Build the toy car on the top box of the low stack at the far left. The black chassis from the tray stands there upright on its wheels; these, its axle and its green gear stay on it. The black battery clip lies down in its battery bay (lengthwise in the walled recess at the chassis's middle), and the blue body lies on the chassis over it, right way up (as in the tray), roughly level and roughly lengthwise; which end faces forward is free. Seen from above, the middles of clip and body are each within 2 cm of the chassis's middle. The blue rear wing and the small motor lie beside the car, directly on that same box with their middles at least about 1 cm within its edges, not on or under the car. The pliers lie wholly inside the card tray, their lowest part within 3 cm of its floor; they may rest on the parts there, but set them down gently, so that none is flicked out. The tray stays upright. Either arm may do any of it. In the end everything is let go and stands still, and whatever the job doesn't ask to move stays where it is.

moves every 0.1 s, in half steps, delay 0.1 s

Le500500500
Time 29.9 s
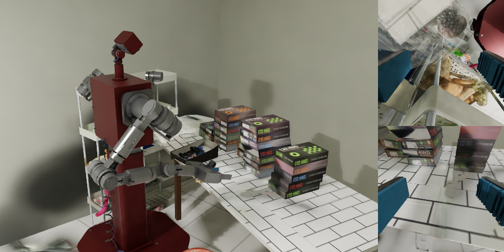C520 R543690606575537556560500420074e431656530 L441692775498600502487502401074e437653725

R498502503 L508496503503498500500e501500498
R498502503 L511496505506494499500e500502497
L511496508508492499500e496504495
L513496512512492501500e496506495
L518494513514490501500e495508494
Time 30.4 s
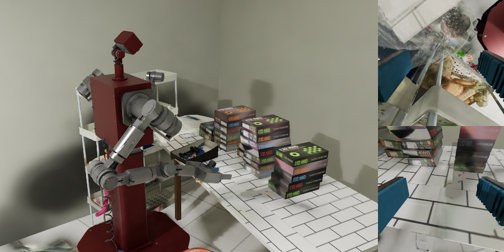C520 R543690606575537556560500420074e431656530 L443691778497599509493509401074e436655724

L522492514516488499500e493510493
L526492516516488499500e493510493
L530492517520486497500e491512491
L535490513521486495500e488514489
L539488508520486492500e488514489
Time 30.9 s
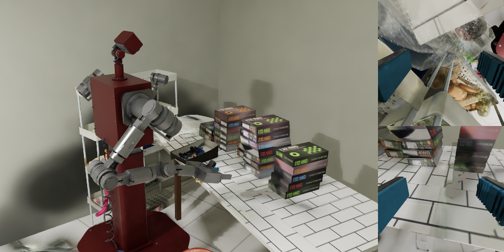C520 R543690606575537556560500420074e431656530 L451689782496596526507527404074e433658722

L543490506521486491500e487516488
L550488502523486489500e485518487
L554486497523486485500e485518487
L556488491521488481500e482518487
L562488483520490480500e482518487
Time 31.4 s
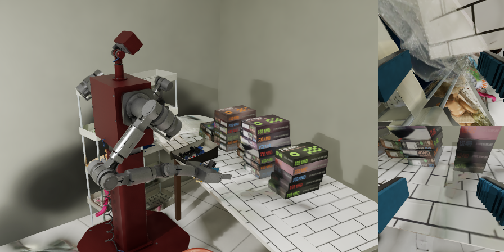C520 R543690606575537556560500420074e431656530 L464686781503589546525544414074e429663719

L564488477518490478500e482516487
L565490468516492474500e482518487
L566490459513494472500e479518488
L565492451511496471500e481516489
L565494444509496470500e479518488
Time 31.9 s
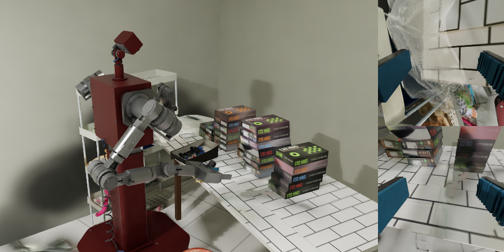C520 R543690606575537556560500420074e431656530 L480685773519579558541547422074e424667716

L563496437505498469500e481516489
L557496430502500470500e480514490
L554498425499500470500e481514492
L550500420495502469500e481512492
L545502417494504471500e481512492
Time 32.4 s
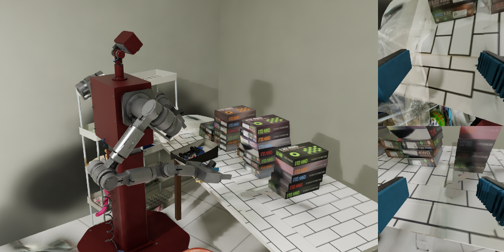C520 R543690606575537556560500420074e431656530 L495685754539570559555533424074e418671713

L538502416491504474500e481512492
L534502416489504475500e483510493
L527504418488504476500e485510494
L522504422488506479500e485510494
L517504426487504481500e486508495
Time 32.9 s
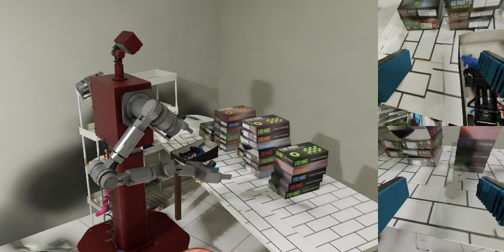C520 R543690606575537556560500420074e431656530 L503686732557565551558513419074e414674711

L512504432487504483500e489506495
L510502441488504486500e491504496
L507502449488504489500e494504498
L505502459491504491500e494502498
L504500471495502494500e497502498
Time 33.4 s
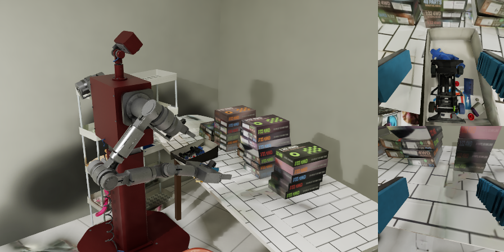C520 R543690606575537556560500420074e431656530 L505688717566562542556497417074e411676710

L503498482e500500497
L502496494e501500498
L501496498
hold
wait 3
L501498498498500499481
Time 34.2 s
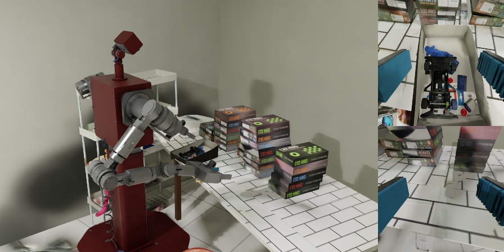C520 R543690606575537556560500420074e431656530 L505688715567562542556496417068e410676710

L500498500498500499481
L500500500500500500493
Le506496512
Le506498512
hold
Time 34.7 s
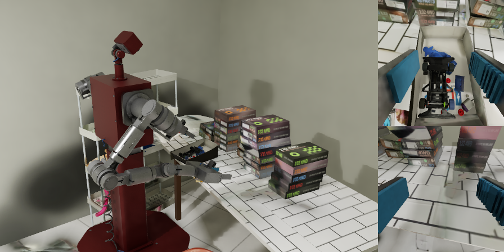C520 R543690606575537556560500420074e431656530 L506688714567562541555495417056e410676711

hold
hold
L504512505501498498500e497502508
L513546512503494492500e482510514
L518584516505494489500e466518523
L515608513508498489500e459520527
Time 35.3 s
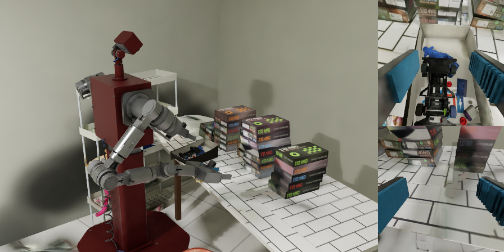C520 R543690606575537556560500420074e431656530 L509700717569556545558493419056e407678714

L505608506506504492500e460516525
L498574499502506497500e473510517
L497532500e491504506
L499506502
hold
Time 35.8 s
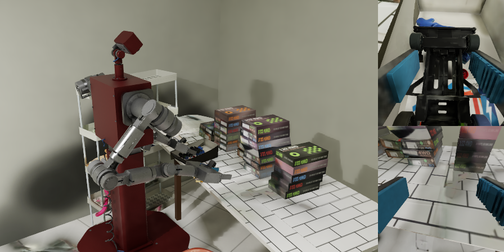C520 R543690606575537556560500420074e431656530 L509714718572554545556494417055e401680718

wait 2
L500500500500500500495
L500500500500500500495
L500500500500500500490
L500500500500500500490
L500500500500500500490
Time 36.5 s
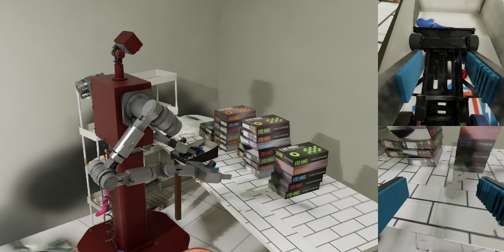C520 R543690606575537556560500420074e431656530 L509714718572554545556494417043e401680718

L502500501500500500490
L500500500500500500490
L500500500500500500490
L500500500500500500495
L500500500500500500495
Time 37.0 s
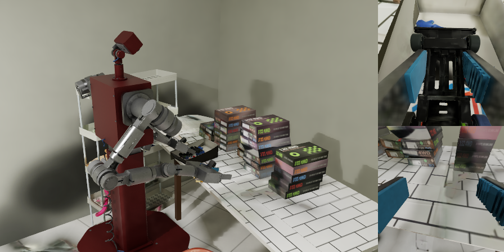C520 R543690606575537556560500420074e431656530 L509713718572553545556494417038e401680718

L500500500500500500495
L500500500500500500505
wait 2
L500484503e502500497
L500444507e506498492
L496406512501498498500e511496485
L490392517e513496482
